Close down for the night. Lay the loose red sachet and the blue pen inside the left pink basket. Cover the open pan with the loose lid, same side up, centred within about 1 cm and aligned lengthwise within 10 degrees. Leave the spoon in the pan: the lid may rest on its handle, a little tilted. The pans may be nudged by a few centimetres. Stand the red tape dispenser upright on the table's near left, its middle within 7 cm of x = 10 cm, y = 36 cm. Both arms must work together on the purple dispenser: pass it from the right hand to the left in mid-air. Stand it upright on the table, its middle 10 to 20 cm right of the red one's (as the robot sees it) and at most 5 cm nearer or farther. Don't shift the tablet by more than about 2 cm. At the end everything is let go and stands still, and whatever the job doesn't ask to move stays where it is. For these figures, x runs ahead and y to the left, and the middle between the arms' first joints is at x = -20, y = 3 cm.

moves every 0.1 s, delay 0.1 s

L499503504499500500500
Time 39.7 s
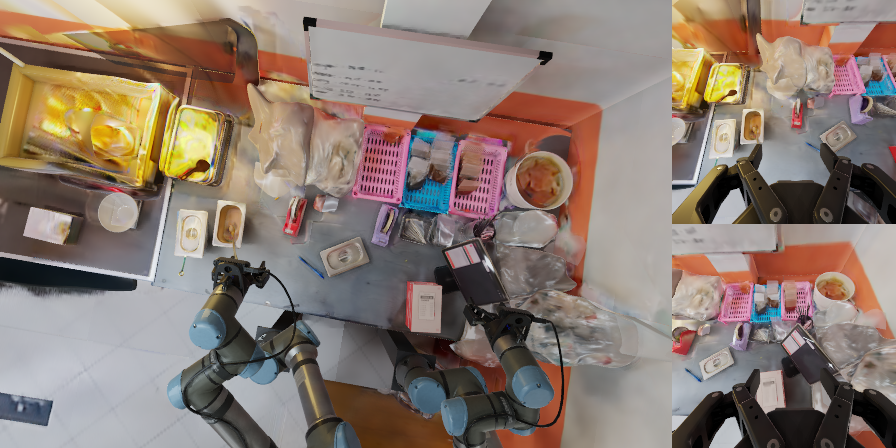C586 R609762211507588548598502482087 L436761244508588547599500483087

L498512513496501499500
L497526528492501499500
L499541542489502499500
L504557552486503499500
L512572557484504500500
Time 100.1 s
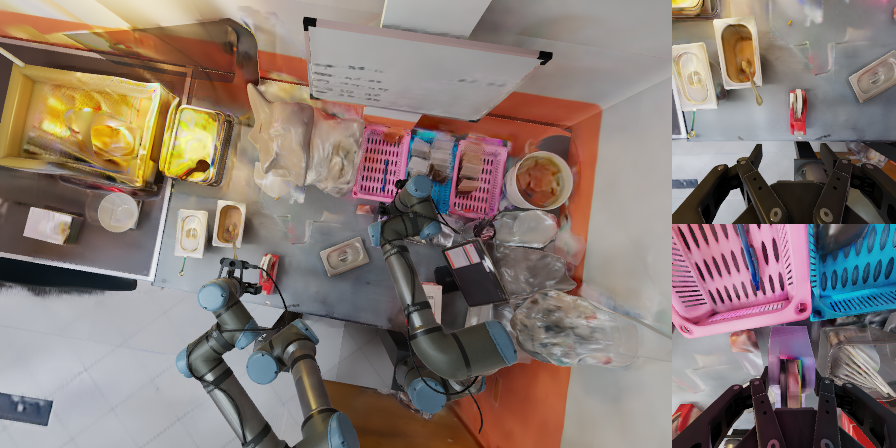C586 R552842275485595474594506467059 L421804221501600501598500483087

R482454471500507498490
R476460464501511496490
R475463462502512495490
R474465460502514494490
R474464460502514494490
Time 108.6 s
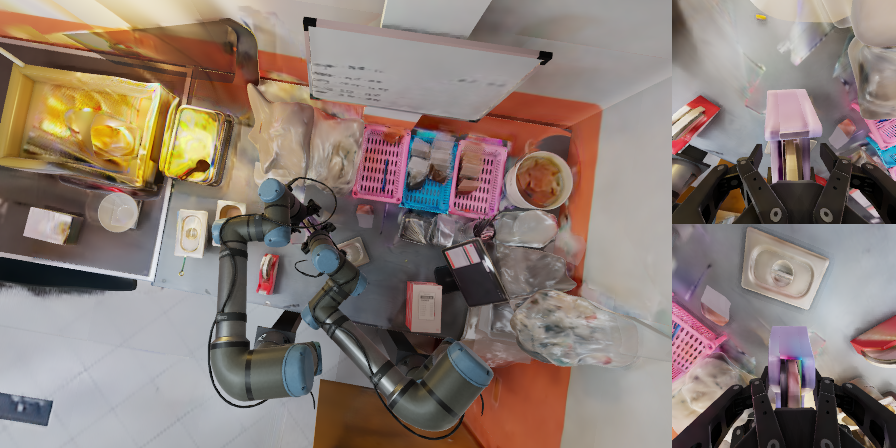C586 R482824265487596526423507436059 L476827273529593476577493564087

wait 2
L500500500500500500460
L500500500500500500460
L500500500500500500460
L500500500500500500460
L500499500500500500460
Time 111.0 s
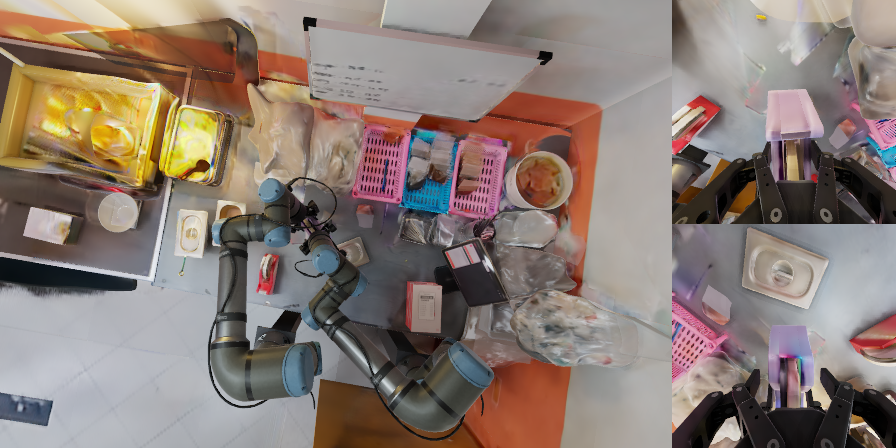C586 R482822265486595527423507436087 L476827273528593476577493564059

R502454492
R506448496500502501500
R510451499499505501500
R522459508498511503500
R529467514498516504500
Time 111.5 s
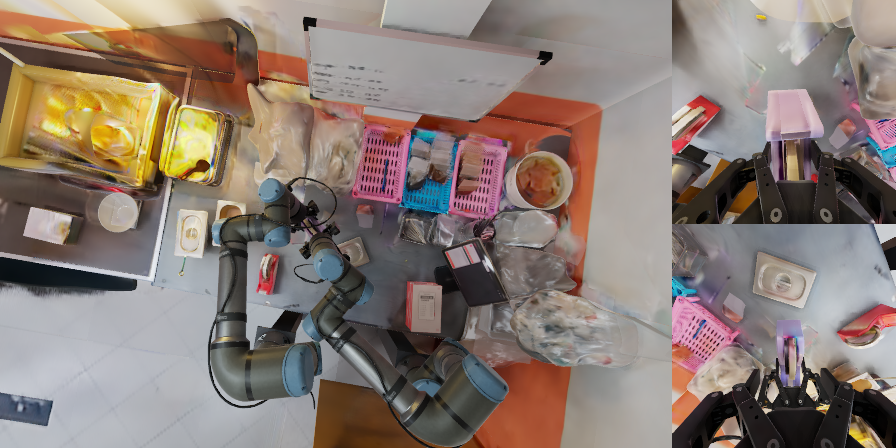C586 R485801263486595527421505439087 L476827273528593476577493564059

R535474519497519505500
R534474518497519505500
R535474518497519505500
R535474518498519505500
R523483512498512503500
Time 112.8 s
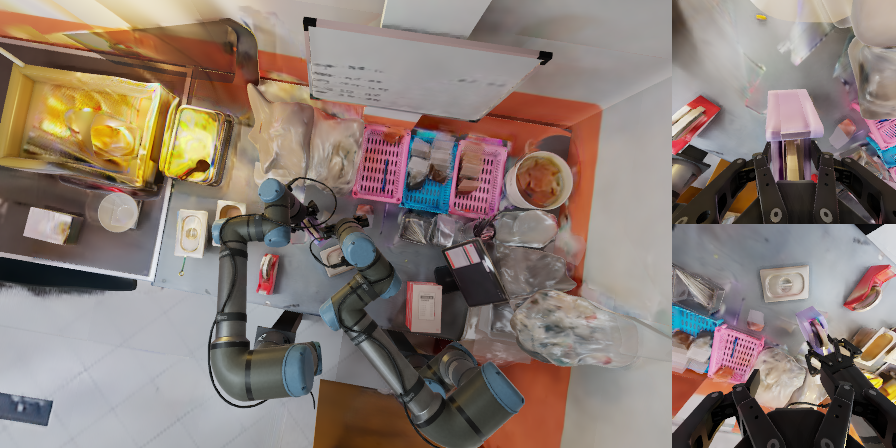C586 R504785272487595527404495471087 L476827273528593476577493564059

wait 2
R505519508498502499500
R519566523492508497500
R541623536484516494500
R533596526487512496500
R543606520486514496500
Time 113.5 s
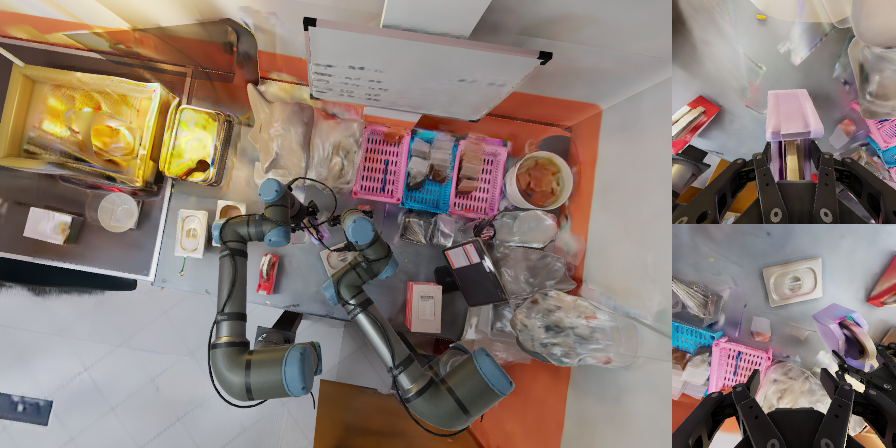C586 R513812281494598516401496483087 L476827273528593476577493564059

R548607513486514496500
R544594510488513496500
R525553502493507498500
R508518500498502499500
R507513500
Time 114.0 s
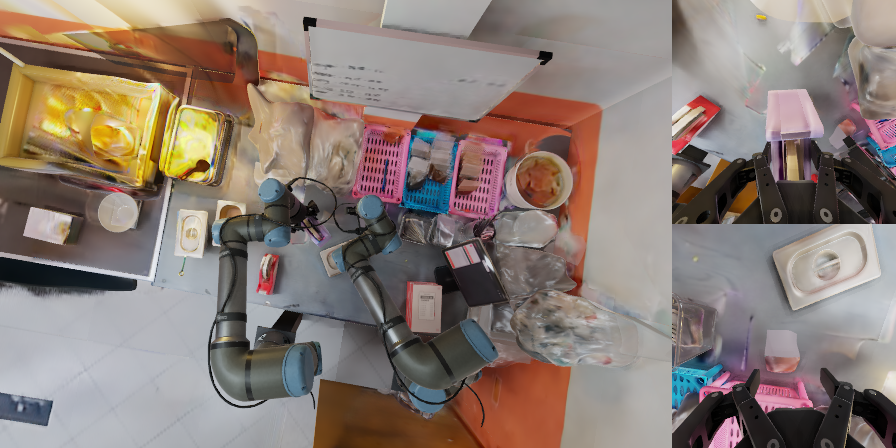C586 R528847285500600501400500500087 L476827273528593476577493564059

hold
hold
hold
hold
hold
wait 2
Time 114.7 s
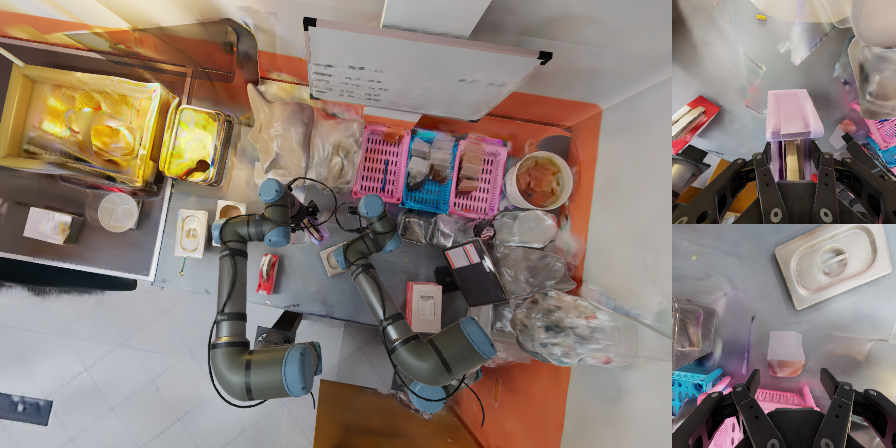C586 R529849285500600500400500500087 L476827273528593476577493564059

hold
L500501496500502500490
L499505485501507500490
L497510468501515501490
L496514452502522501490
L494518440502528501490
L492521432501531501490
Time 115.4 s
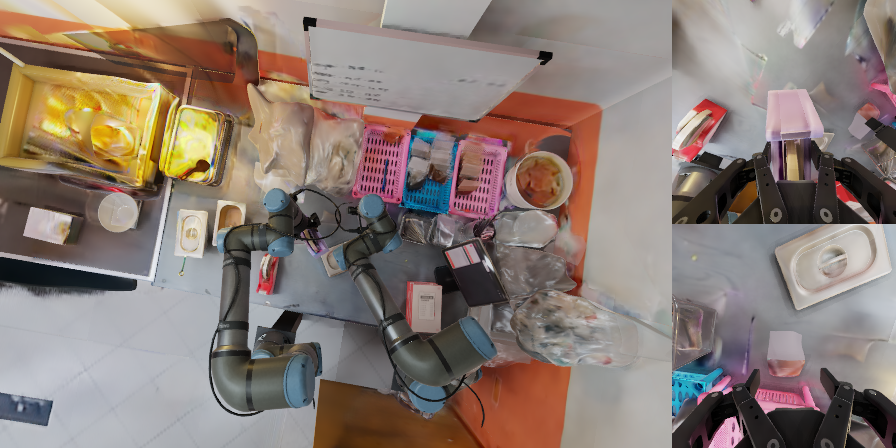C586 R529849285500600500400500500087 L475831260523593472588493547059

L489522428500533501490
L488522428499533501490
L488521433499531500490
L488519442499528500490
L490514455498522499490
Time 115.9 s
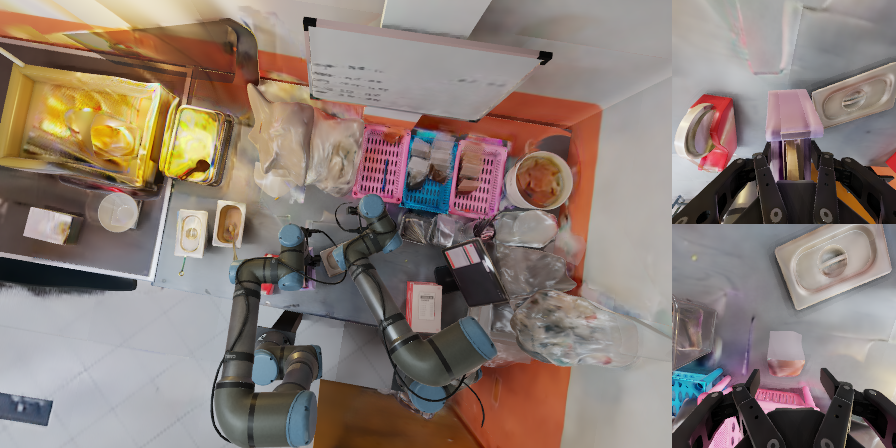C586 R529849285500600500400500500087 L470841229506593464600493499059

L493509472499514500490
L497504488499506500490
L499501497
hold
hold
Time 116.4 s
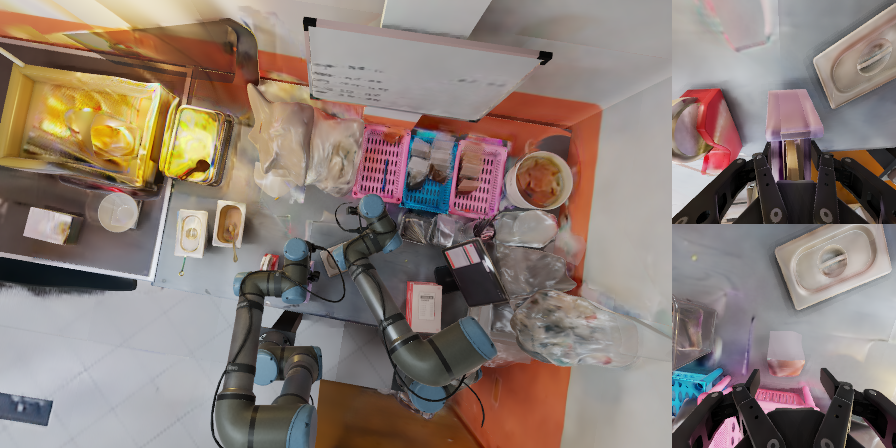C586 R529849285500600500400500500087 L468845219500592462598493482059

hold
L499504500
L499509500
L499513500
L500514499
L500513499
L500512499
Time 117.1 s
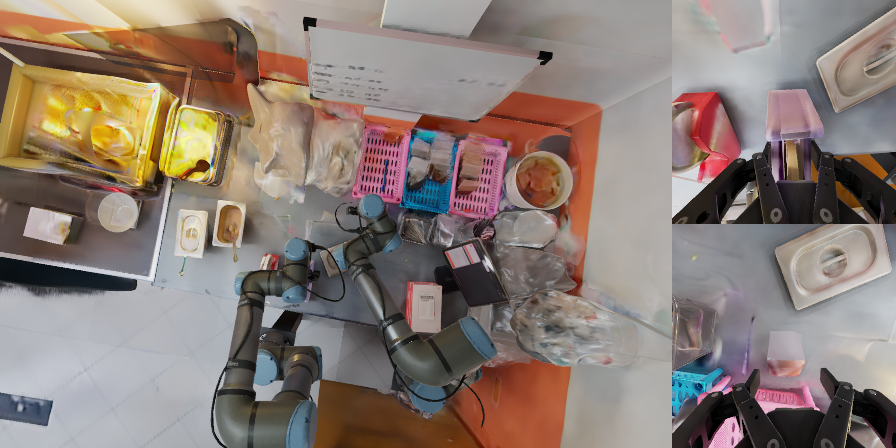C586 R529849285500600500400500500087 L468849220500593462598493482059

L500509499
L500507499
L500505499
L500504499
L500503499500500500528
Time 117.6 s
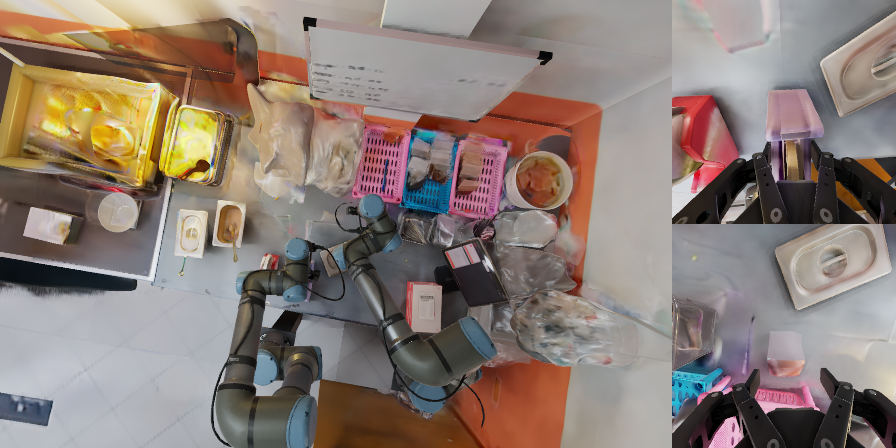C586 R529849285500600500400500500087 L468852220500593462598493482059

L500501499500500500528
L500501499500499500528
L500501499500499500521
L500501499500500500508
hold
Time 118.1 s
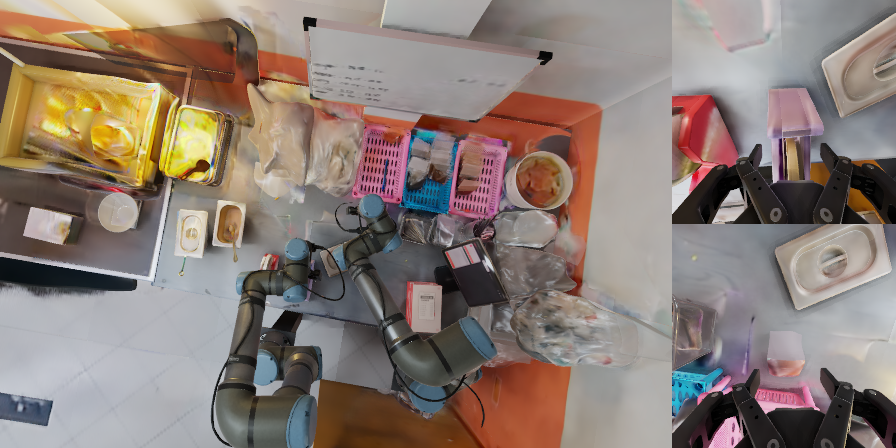C586 R529849285500600500400500500087 L468852220500593463598493483087

hold
hold
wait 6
L500495500
L500491500
L500478501
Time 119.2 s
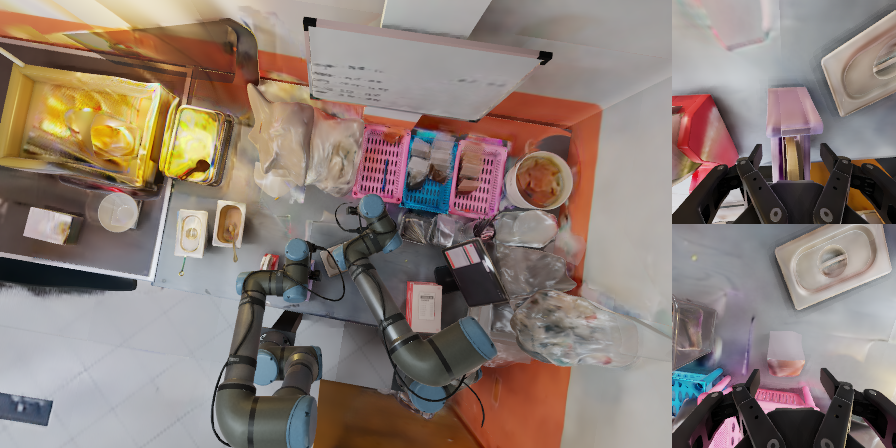C586 R529849285500600500400500500087 L468852219500593462598493482087

L500470501
L500459501
L500456501
L500469502
L500487501
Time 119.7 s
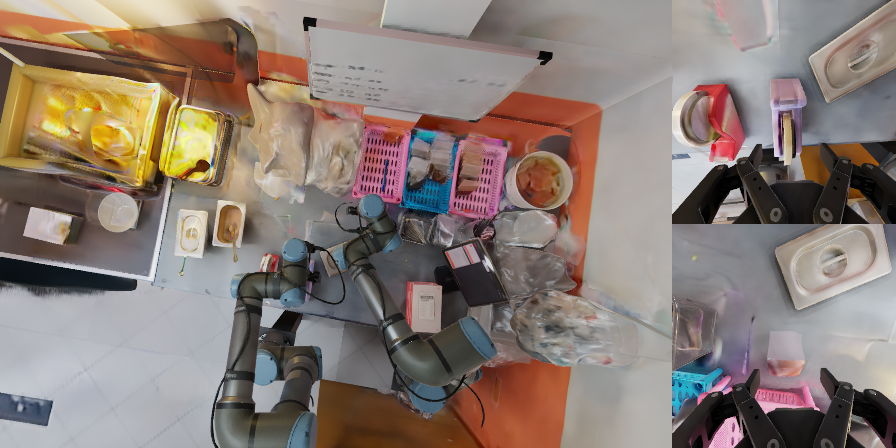C586 R529849285500600500400500500087 L468837219500593462598493482087

hold
hold
R502505498500504500500
R504509496500508500500
R503514496500507500500
R502515499500503500500
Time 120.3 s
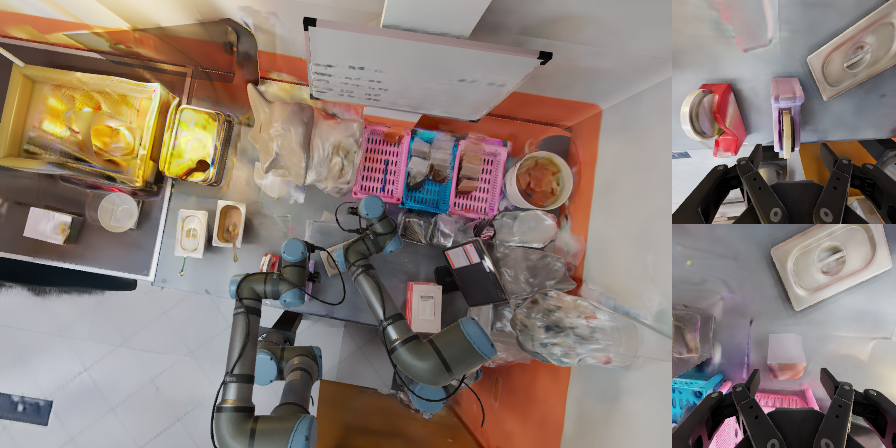C586 R530851284500600500400500506087 L468835219500593462598493482087

R501517500
R501518500
R501518500
R501518500
R501516500
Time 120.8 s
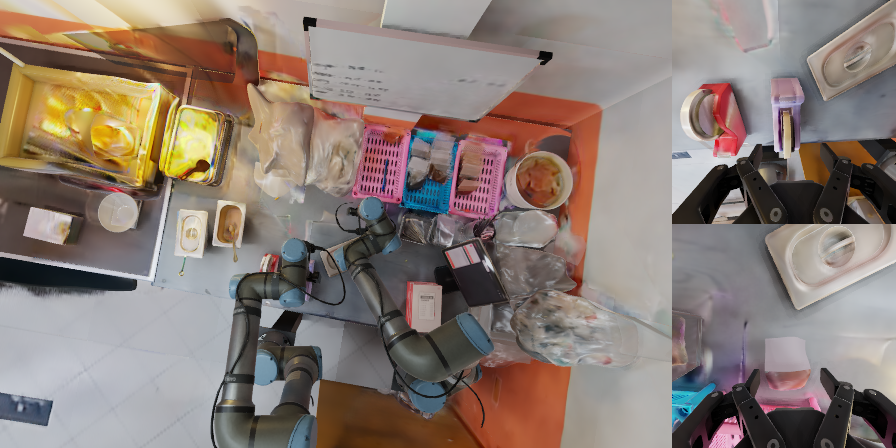C586 R530858284500600500400500507087 L468835219500593463598493482087

R501514500
R501509500500500500460
R501505500500500500460
R501502500499500500460
R501502500499500500460
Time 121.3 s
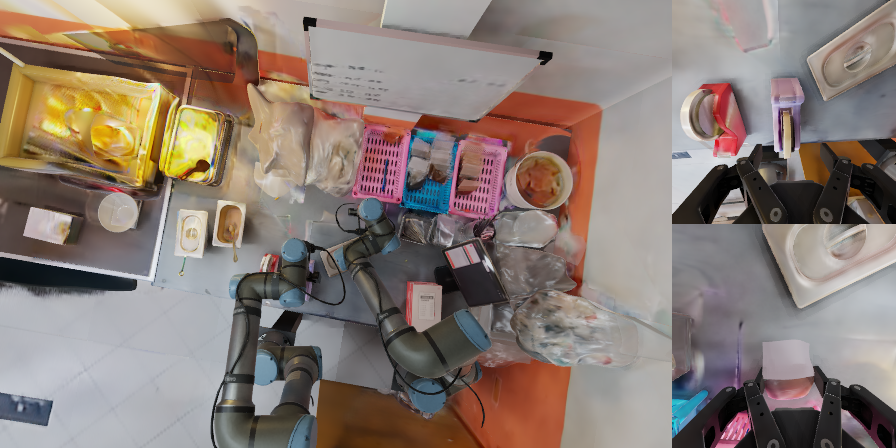C586 R530861284500600500400500507067 L468835219500593463598493482087

R501502500500500500460
R501502500500500500460
R501502500500501500460
hold
hold
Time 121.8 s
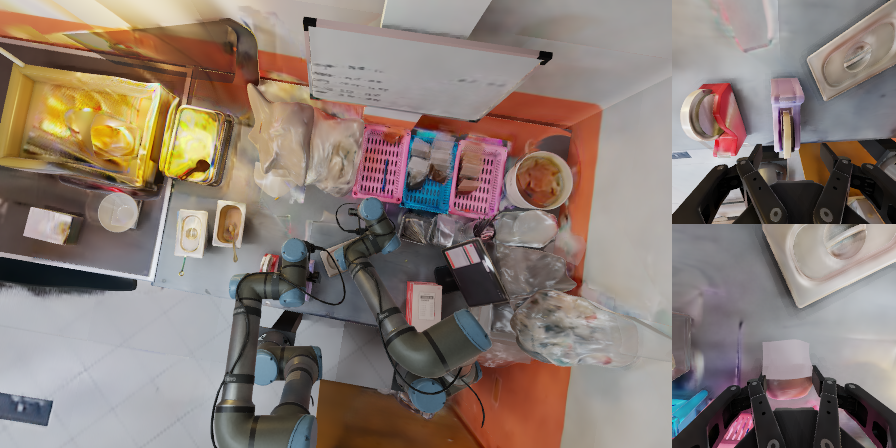C586 R530861284500600500400500507063 L468835219500593463598493482087

hold
hold
R501480499
R501459499
R500441500500501500490
R500440501500502500490
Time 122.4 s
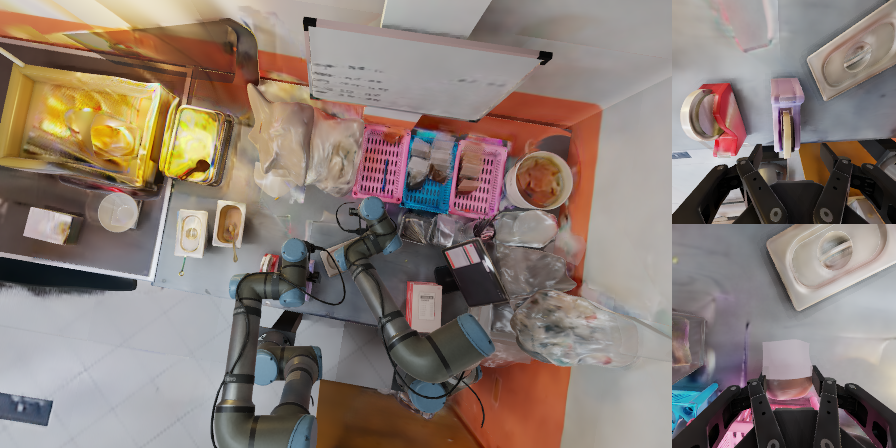C586 R530853284500600500400500508063 L468835219500593463598493482087

R500441501500503500490
R500441501500503500490
R500441501501503500490
R500441501501503500490
R500461501
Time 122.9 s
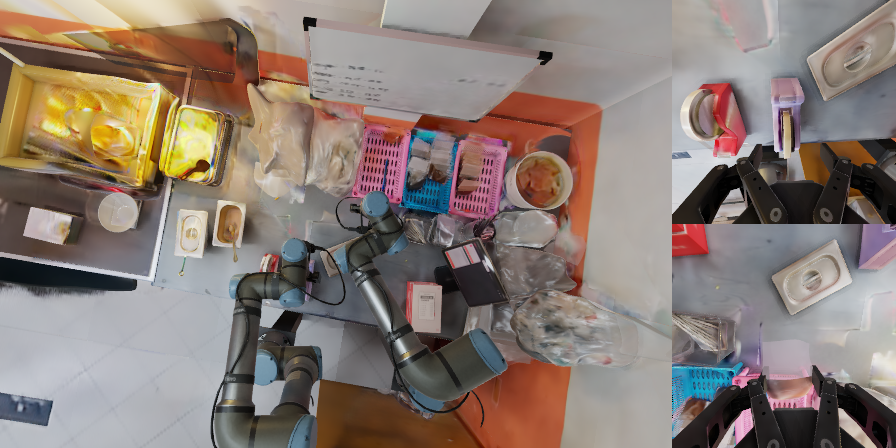C586 R531827284500600500401500512063 L468835219500593462598493482087

R499482501
hold
hold
R501505512500501502490
R507520540500502506490
R519541573500503511490
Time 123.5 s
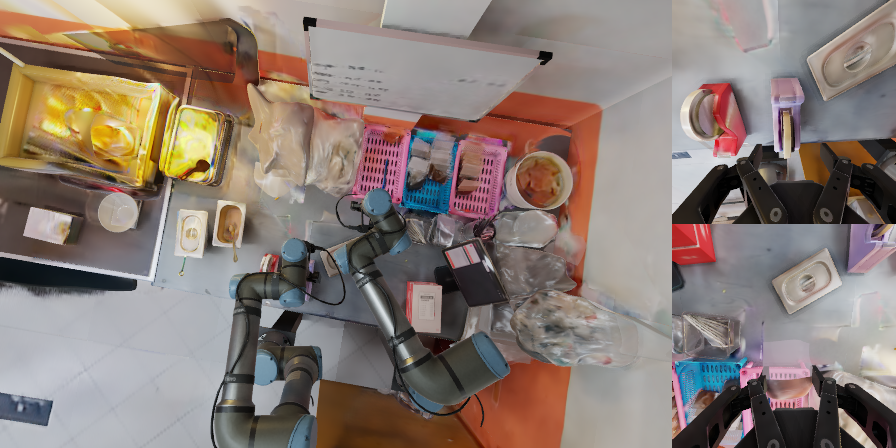C586 R531821287499600500401499513063 L468835219500593462598493482087

R532556592501503514490
R539558586502502513490
R533544560502501509490
R517522528501501504490
R505506507
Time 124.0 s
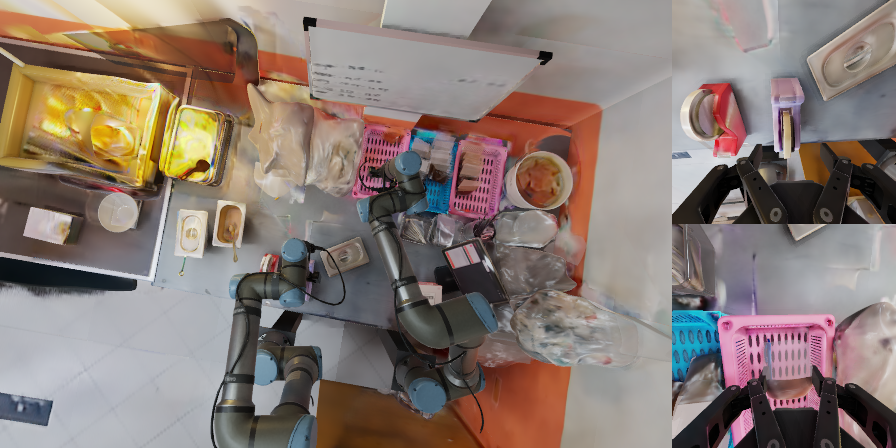C586 R544842319482598503403482516063 L468835219500593462598493482087

hold
hold
hold
R500506500
R500511500
R500515500
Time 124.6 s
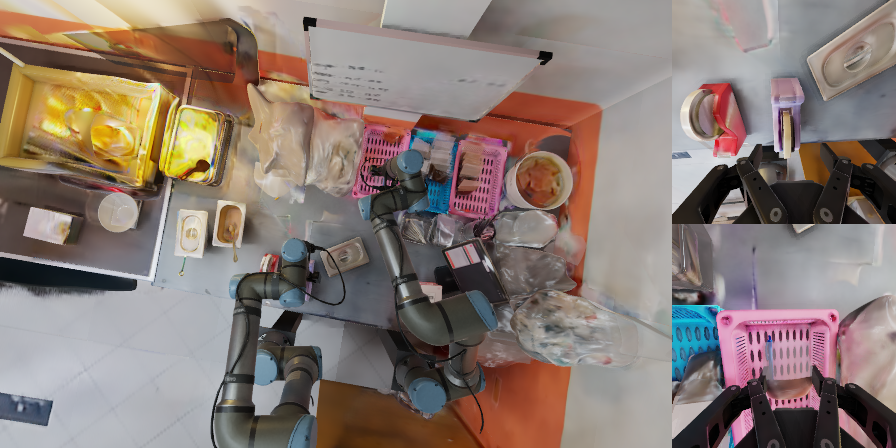C586 R545843320481598503403481517063 L468835219500593462598493482087

R500515500
R500515500
R500515500
R500516499
R500516499
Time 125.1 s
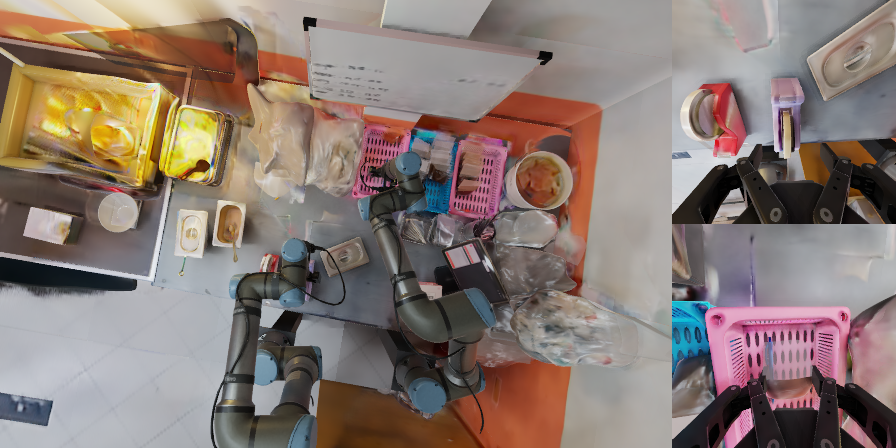C586 R545849320481598503403481517063 L468835219500593462598493482087

R500514499
R500512500
R500508500500500500517
R500504500500500500517
R500502499500500500517
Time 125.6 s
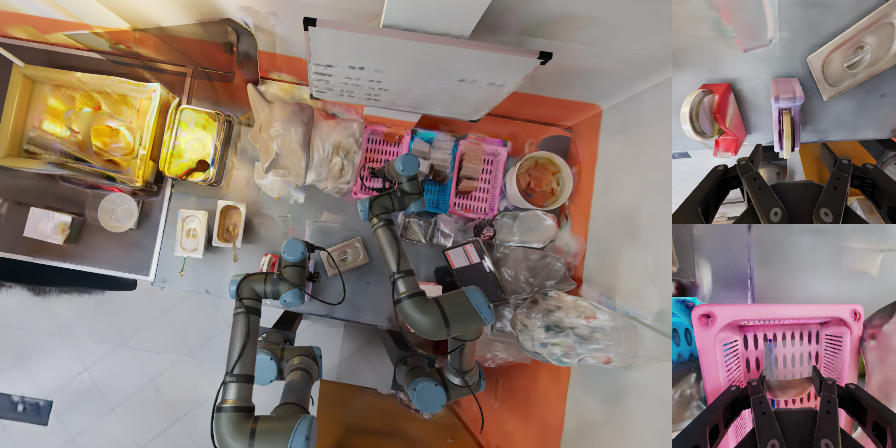C586 R545854321481598503403481517066 L468835219500593462598493482087

R500501499500500500512
R500497499
R500491500
R500478500
R500468501
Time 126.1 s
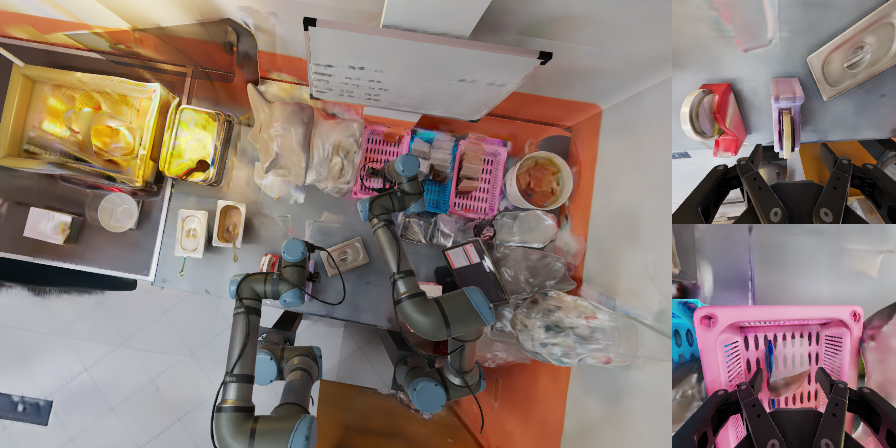C586 R545853320481598503403481517081 L468835219500593462598493482087

R500457501500500500460
R500454500500500500460
R500468500500500500460
R500486500500500500460
R500499500500500500475
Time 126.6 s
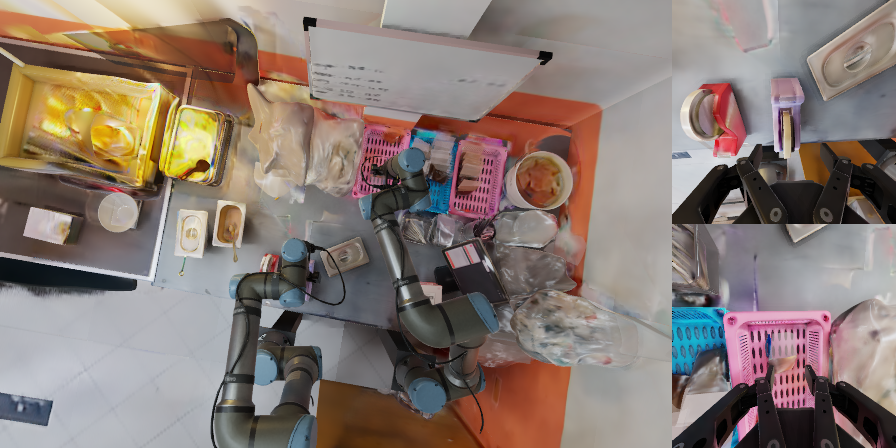C586 R545837320481598503403481517043 L468835219500593462598493482087

R500499500500500500487
hold
hold
hold
L511489490503506503483
L523478481506512506483
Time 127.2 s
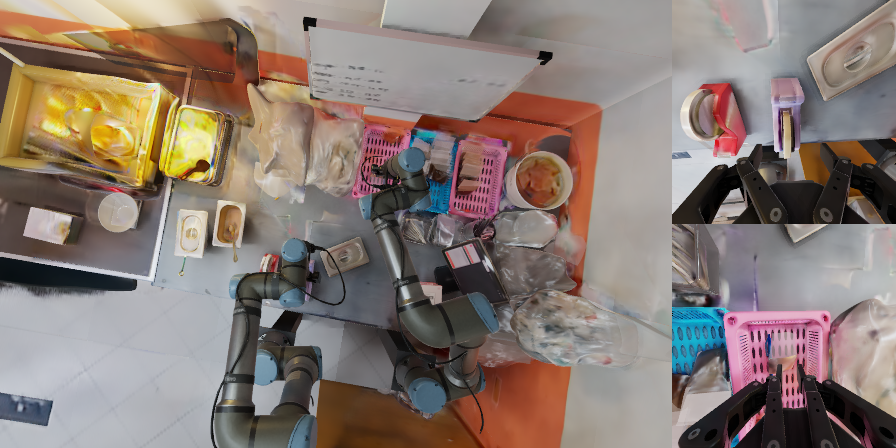C586 R545837320481598503403481517024 L468835219499593463598493482087

L531470473509517508466
L531470473509517508482
L531470473509517508466
L532470474509517508482
L520481484506511505483
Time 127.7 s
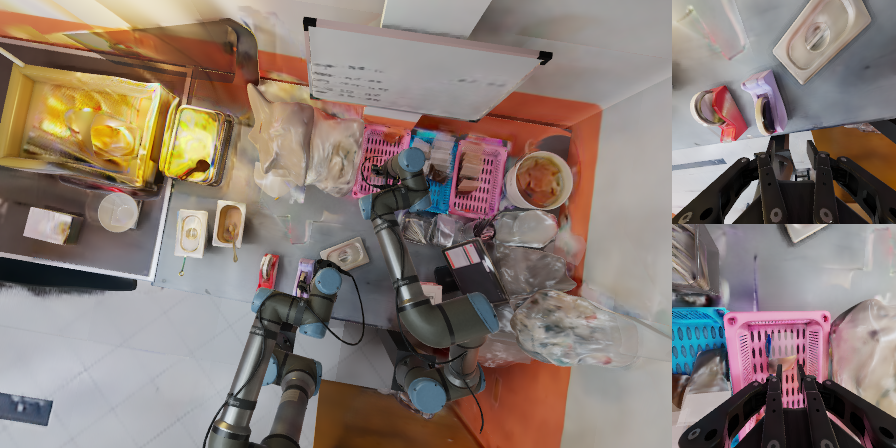C586 R545837320481598503403481517024 L482822207480595477590508458044

L508491493503504502500
hold
hold
hold
hold
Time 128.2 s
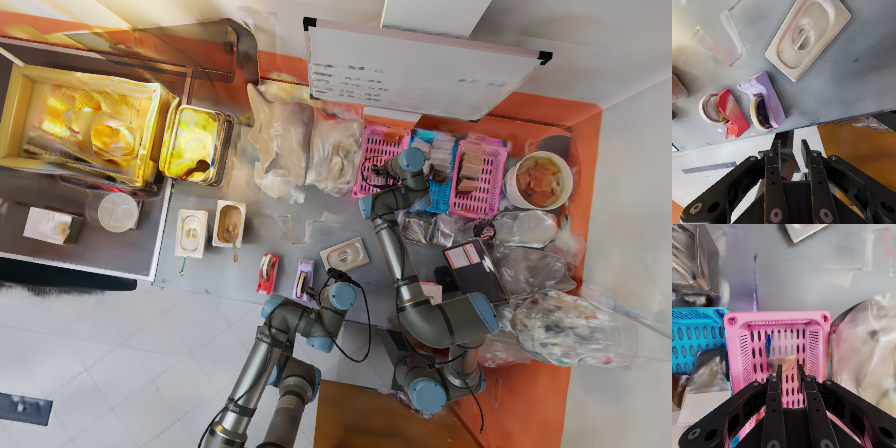C586 R545837320481598503403481517024 L485819205476596483587513452035

L501501502500501500500
L502506506502503501500
L504512513504506502500
L507518519506509503500
L510523524507512504500
L513528527509514504500
L516531528511516505500
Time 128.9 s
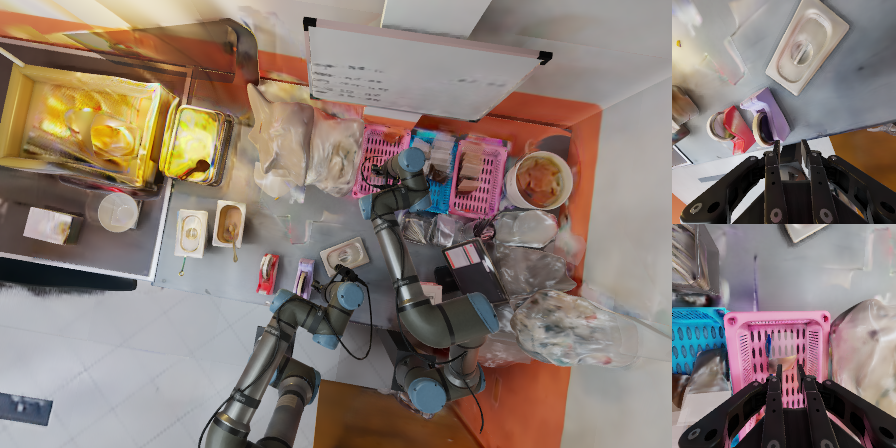C586 R545837320481598503403481517024 L488825212471596494580520444035

L519532528512517505500
L522532527513518506500
L524532525514518506500
L526530521515518507500
L526528517515518507500
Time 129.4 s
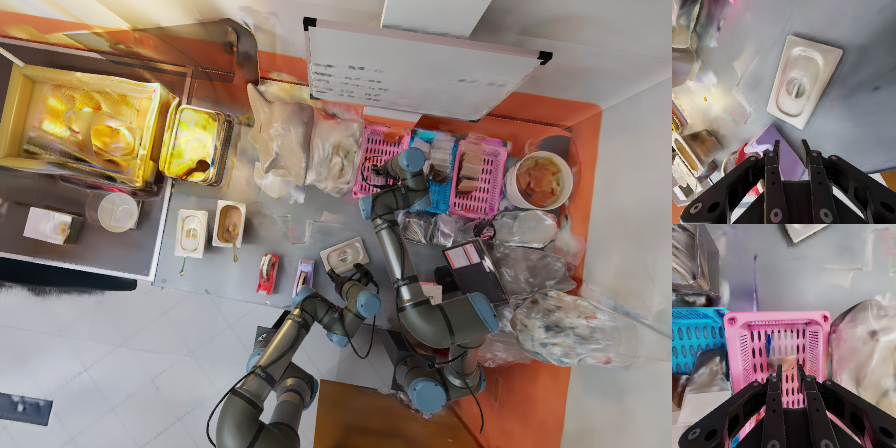C586 R545837320481598503403481517024 L498840225466591522560539430035

L525525512515517506500
L524522507515516505500
L522518502515515505500
L520514498514514505500
L517511495513512504500
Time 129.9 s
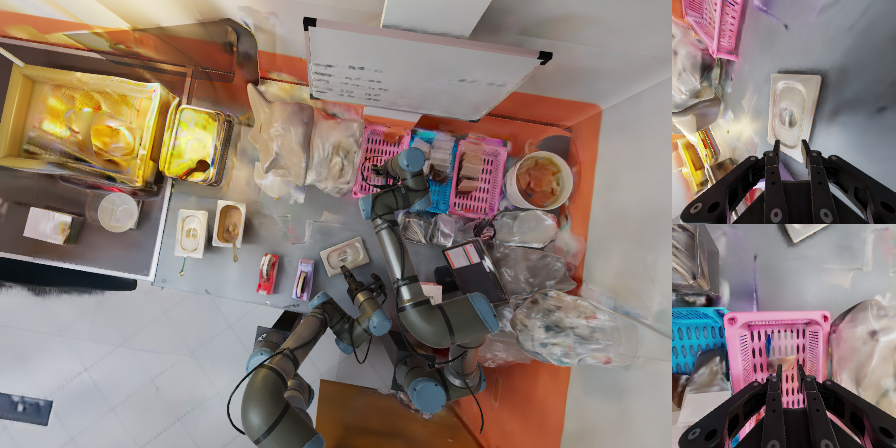C586 R545837320481598503403481517024 L510850229468579552538561430035

L514508494511510504500
L510506493510508503500
L507503493508507503500
L505502494506505501500
L503501496503503501500
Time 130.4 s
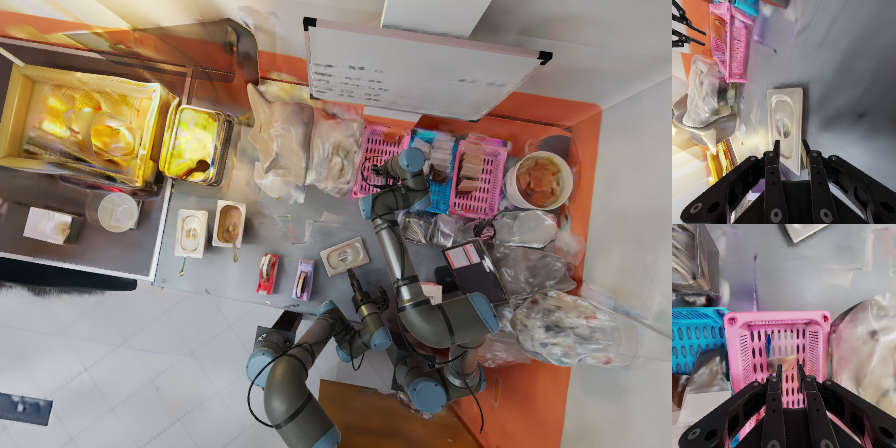C586 R545837320481598503403481517024 L515852226473568568525573437035

L501501498
hold
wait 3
R502495492496495498500
R505489483491490497500
R507484477488487495500
